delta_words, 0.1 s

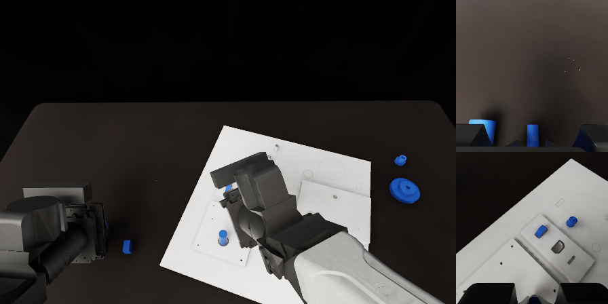R 31 521 202, -28 77 57, 90 0 44, 10. L -265 542 189, 0 68 73, 100 0 0, 33. Camera 559, 0 80 59, 100 1 0

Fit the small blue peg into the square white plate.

R right 5 down 5 near 9 tipaway 4 tipleft 2 close 10 L open 1
